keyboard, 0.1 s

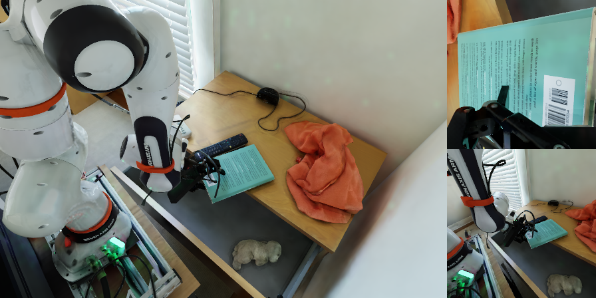R -18 801 451, 73 68 8, -64 72 -28, 85. Camera 807, 1 80 59, 100 -1 0

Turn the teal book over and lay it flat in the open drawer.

-
